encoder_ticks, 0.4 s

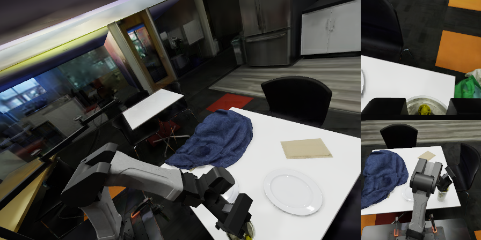R joints -25 113 58 -4 34 42, 334 -233 120, 15 -69 -71, -97 -22 2, 15. Camera 260 -397 692, 29 81 -50, 76 -52 -39
1766,3331,2703,2000,2440,2528,15

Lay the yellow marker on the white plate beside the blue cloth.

1754,3267,2755,1944,2439,2527,9
